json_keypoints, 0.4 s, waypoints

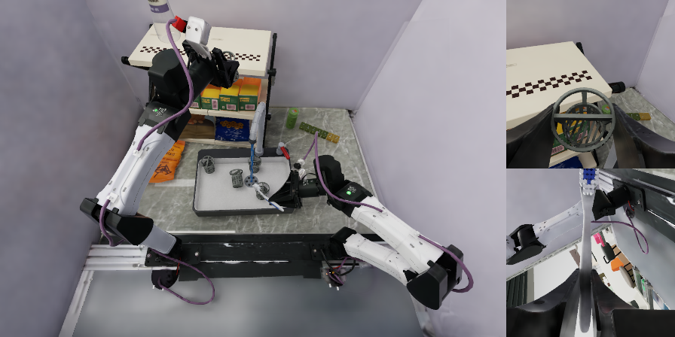R 125 -51 234, 10 92 -39, -34 -33 -88, 13. L 416 81 516, 83 -54 16, -55 -83 8, 56. Camera -131 33 864, 51 -3 -86, -3 -100 2
{"right": {"points": [112.4, -161.1, 280.5, 130.3, -45.7, 248.5, 119.2, -56.6, 219.6]}, "left": {"points": [316.6, 145.6, 496.7, 394.7, 49.5, 519.3, 437.0, 112.5, 513.1]}}

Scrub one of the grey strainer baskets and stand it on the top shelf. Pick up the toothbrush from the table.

{"right": {"points": [112.3, -161.2, 280.3, 128.1, -47.9, 242.7, 121.3, -54.5, 225.1]}, "left": {"points": [366.1, 117.1, 519.9, 455.5, 33.4, 541.6, 485.8, 91.2, 541.5]}}
